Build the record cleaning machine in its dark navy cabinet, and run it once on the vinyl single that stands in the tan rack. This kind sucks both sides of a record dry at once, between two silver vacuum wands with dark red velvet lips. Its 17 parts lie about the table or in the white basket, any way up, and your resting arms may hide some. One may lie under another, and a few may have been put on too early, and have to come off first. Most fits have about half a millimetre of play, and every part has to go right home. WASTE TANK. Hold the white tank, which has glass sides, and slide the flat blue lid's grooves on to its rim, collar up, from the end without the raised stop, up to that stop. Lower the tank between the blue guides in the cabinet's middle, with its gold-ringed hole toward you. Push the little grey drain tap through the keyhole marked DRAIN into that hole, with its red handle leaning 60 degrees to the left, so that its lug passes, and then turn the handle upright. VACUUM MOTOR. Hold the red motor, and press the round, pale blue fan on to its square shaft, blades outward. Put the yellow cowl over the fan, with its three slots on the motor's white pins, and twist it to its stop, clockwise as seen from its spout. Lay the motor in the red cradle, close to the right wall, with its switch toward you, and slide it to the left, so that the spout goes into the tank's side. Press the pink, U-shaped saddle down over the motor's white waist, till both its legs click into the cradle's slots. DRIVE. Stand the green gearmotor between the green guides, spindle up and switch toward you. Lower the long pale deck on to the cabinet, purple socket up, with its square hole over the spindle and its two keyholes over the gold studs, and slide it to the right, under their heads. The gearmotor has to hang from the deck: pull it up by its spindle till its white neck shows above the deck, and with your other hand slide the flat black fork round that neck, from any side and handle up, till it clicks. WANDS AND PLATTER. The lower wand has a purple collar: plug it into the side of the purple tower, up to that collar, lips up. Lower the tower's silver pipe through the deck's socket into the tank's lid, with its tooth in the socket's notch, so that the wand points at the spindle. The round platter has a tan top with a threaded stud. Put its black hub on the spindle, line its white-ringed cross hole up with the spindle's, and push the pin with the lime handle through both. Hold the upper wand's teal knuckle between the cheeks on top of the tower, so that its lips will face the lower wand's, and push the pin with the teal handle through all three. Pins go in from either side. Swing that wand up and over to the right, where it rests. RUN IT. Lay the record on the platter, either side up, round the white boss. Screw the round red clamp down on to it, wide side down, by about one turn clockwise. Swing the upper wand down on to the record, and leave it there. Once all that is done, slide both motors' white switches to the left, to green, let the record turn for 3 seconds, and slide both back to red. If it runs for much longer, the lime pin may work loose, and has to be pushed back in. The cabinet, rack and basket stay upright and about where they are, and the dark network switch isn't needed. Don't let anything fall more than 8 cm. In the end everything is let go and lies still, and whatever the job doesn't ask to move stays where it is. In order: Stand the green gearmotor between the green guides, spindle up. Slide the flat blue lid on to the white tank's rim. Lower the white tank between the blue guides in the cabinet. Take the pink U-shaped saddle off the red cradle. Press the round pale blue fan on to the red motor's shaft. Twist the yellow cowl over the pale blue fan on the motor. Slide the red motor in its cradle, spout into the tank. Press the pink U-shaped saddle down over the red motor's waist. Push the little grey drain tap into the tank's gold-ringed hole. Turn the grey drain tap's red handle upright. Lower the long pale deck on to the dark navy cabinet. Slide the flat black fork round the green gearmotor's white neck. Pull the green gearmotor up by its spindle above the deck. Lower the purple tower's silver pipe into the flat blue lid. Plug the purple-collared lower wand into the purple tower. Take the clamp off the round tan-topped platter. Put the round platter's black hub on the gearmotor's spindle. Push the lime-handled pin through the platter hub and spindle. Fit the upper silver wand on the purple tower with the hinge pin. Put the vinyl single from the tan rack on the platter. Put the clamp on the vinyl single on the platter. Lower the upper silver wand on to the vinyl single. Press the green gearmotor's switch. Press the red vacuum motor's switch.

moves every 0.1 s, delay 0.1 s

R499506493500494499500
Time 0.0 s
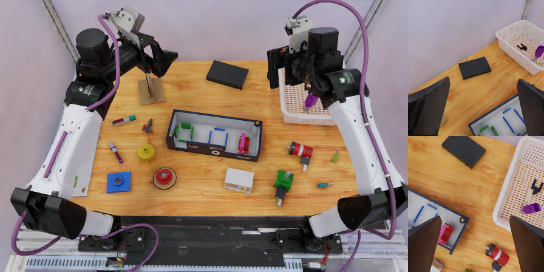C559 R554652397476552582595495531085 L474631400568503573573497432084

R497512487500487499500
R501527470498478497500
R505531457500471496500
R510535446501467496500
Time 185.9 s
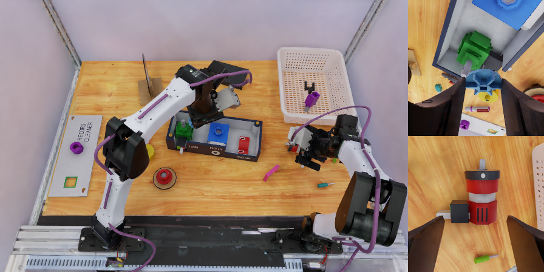C559 R586724370460579546531465588078 L494704387513597520529516406044

L505493505502500496490
L506493505502500496490
L506493505502500496490
L505493505502500496490
L505493505502500497490
L504494504
L502496502
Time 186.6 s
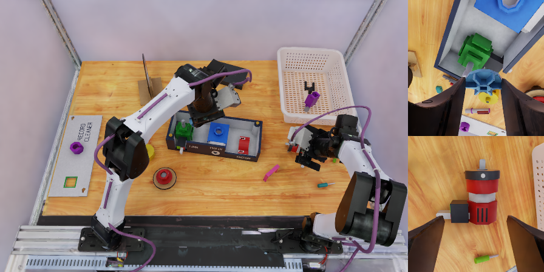C559 R586724370460579546531465588078 L495703388516596521530516406044

hold
L499502499
L499502499
L499502499
L499502499
L499502499
L499502499
L499502499
L499502499
L499502499
L499502499
L499502499
L499502499
L499502499
L499501499
R499503508501501499500 L499502499
R498505516502502498500 L499501499
R495510522503502498500 L499501499
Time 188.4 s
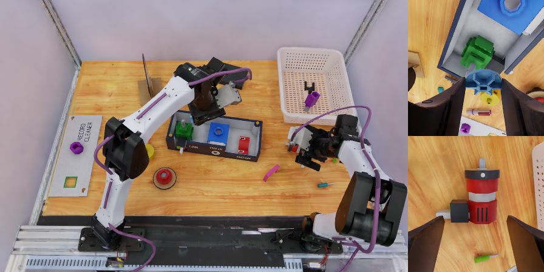C559 R586724371461579546532464588078 L495702388517596522530517406044

R492514524502502498500
R493514521
R494514516
R495512513
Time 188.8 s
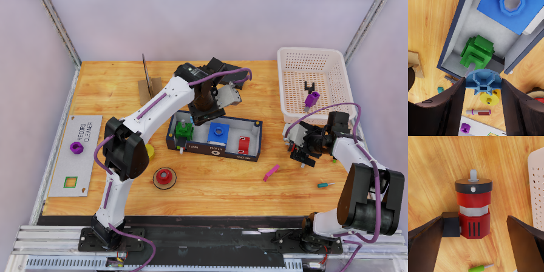C559 R584728376462580547532463587078 L495702388517596522530516406044

R494513509501500500500
R493514506
R493515503
R493516500498499501500
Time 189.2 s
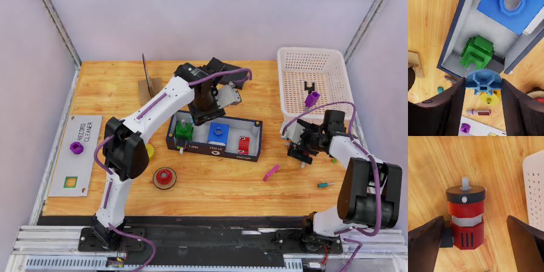C559 R583729379463579549532461586078 L495702388517596522530516406044

R492517497497499501500
R493517495496499501500
R494515495497499501500
R495513494497499500500
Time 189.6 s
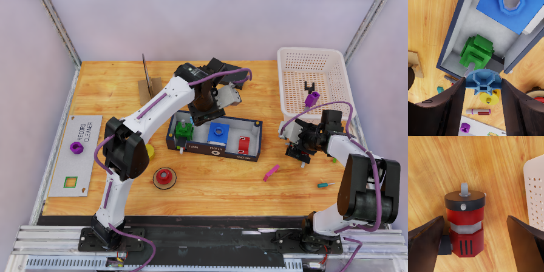C559 R582730380463579549532462587078 L495702388516596522530516406044

R496512494
R496512494
R496512494
R496511494
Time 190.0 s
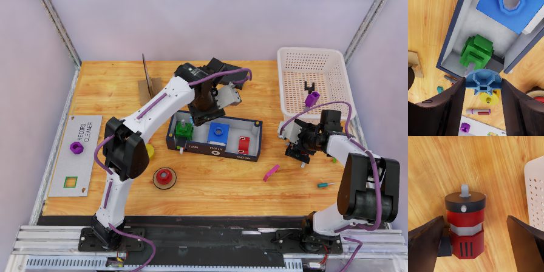C559 R582731380463579548532462587078 L495702388516596522530516406044

R498509494
R499504497
hold
hold
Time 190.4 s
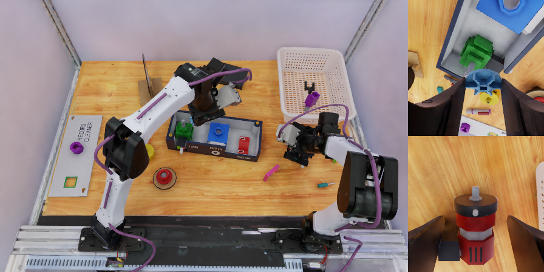C559 R581734379462580546531464588078 L495702388516596522530516406044

hold
R500500500500500501460
R500500500500500501460
R500500500500500501460
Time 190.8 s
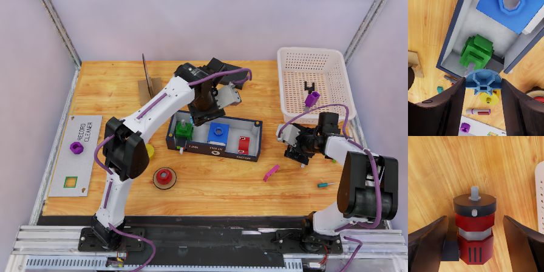C559 R581734379462580547531464588057 L495702388516596522530516406044

R500500500500500501460
R500500500500500501460
R500500500500500500460
hold
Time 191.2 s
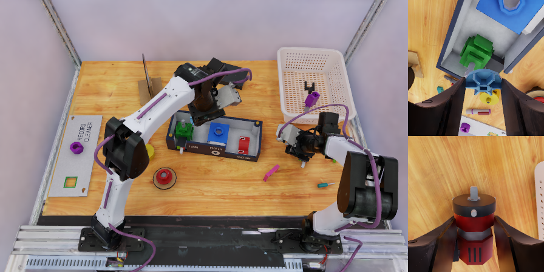C559 R581734379462580547531464588044 L495702388516596522530516406044

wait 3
R499496495498500501490 L500498499
R498492491495500502490 L499496498500500498490
R497477488494500502490 L497490496500499497490
R496462485493500503490 L494485495500499496490
R495439490496500503490 L491479493500498495490
R495418500501500503490 L489473490500498493490
R482413512508498507490 L488467488501497492490
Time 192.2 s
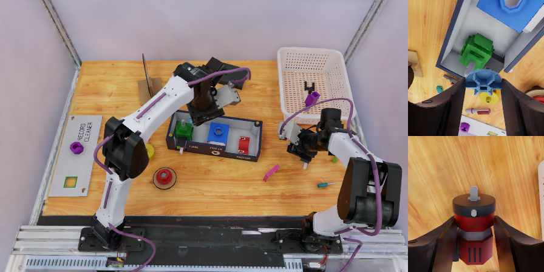C559 R581729375461583541532470590044 L494702388516596521530516406044

R470417517512496511490 L488464486501497491490
R447434519515492518490 L487464484501497491490
R429444522518488523490 L486467483500497491490
R420449524521486526490 L484465481499496490490
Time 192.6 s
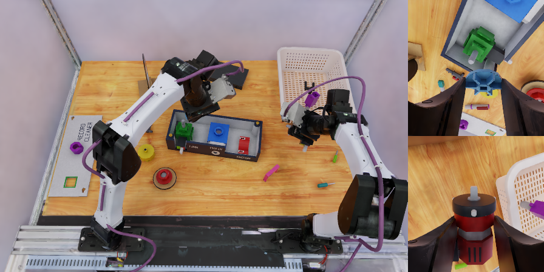C559 R573706382453574548532464587044 L491693387522595524533516407044

R419448528524486527490 L484463479498496489490
R423450526525487526490 L486457478497494484490
R426451524524487525490 L488453477495492481490
R430450523524487525490 L497454483489485471490
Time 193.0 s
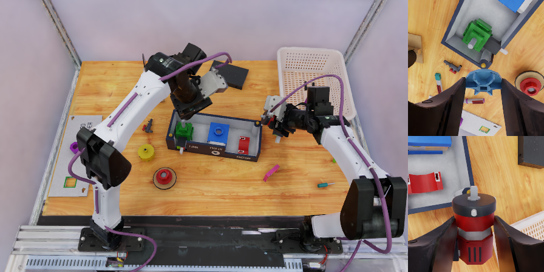C559 R551699387433555550530459586044 L486684383528593525539512409044

R432450523524487524490 L506455489484479463490
R435455521522488523490 L514464499478473457490
R437458519521488522490 L520471506474471455490
R444461515519490520490 L532477515478474460490
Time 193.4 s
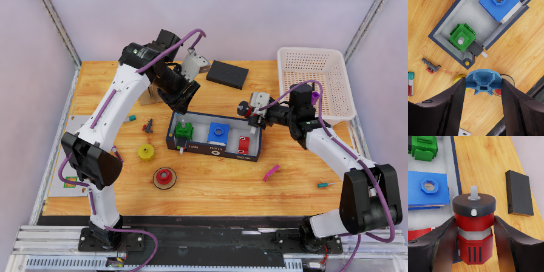C559 R531693392418533547529453583044 L483676383547586521559487420044

R452463513518491518490 L541483522482479466490
R463467510516493515490 L549490524488488476490
R470470508514494512490 L552496526492494483490
R479474506511496509490 L544494522497498488490
